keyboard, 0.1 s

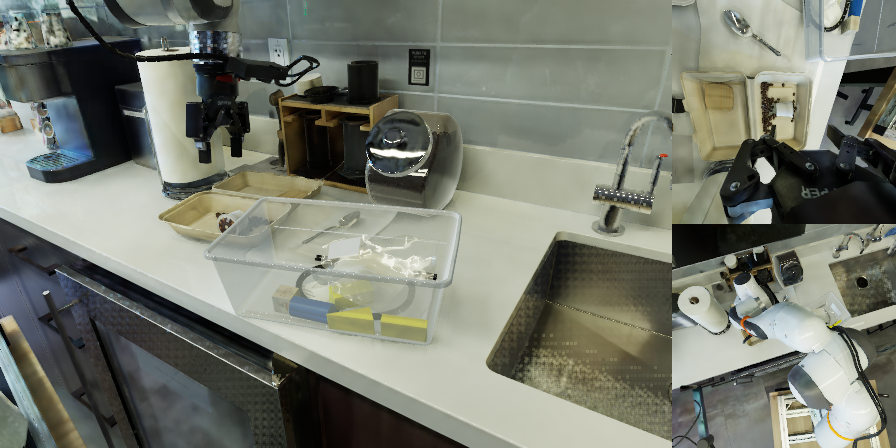R -225 268 805, -7 98 -19, -40 -20 -90, 88. Camera 420, -3 45 89, 100 6 0

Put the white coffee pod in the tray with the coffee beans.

> f1
